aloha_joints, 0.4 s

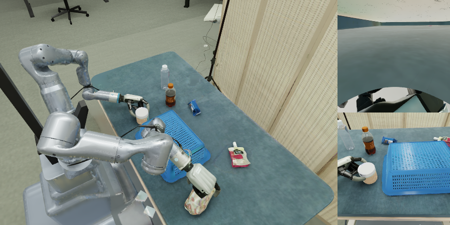R joints 52 -86 33 -92 30 106 -56, 379 -388 107, 32 20 -93, 52 -85 0, 97, tips -41 74 134, -48 160 138, -44 86 82, -52 85 64, -65 83 51. L joints -36 -99 16 -66 74 76 -44, 350 153 50, 2 -100 -5, 100 2 1, 67, tips 30 81 128, 51 138 142, 48 82 96, 54 78 73, 64 80 57. Camera 89 -647 946, 33 60 -73, 88 -48 0
[-0.628, -1.729, 0.284, -1.154, 1.298, 1.322, -0.766, 0.66, 0.030, 0.081, 0.128, 0.051, 0.138, 0.142, 0.048, 0.082, 0.096, 0.054, 0.078, 0.073, 0.064, 0.080, 0.057, 0.915, -1.508, 0.569, -1.613, 0.526, 1.850, -0.982, 0.94, -0.041, 0.074, 0.134, -0.048, 0.160, 0.138, -0.044, 0.086, 0.082, -0.052, 0.085, 0.064, -0.065, 0.083, 0.051]

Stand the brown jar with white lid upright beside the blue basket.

[-0.622, -1.736, 0.287, -1.135, 1.304, 1.314, -0.777, 1.00, 0.033, 0.069, 0.135, 0.049, 0.152, 0.142, 0.048, 0.082, 0.096, 0.054, 0.078, 0.073, 0.064, 0.080, 0.057, 0.915, -1.508, 0.569, -1.613, 0.526, 1.850, -0.982, 0.99, -0.041, 0.074, 0.134, -0.048, 0.159, 0.139, -0.044, 0.086, 0.082, -0.052, 0.085, 0.064, -0.065, 0.083, 0.051]
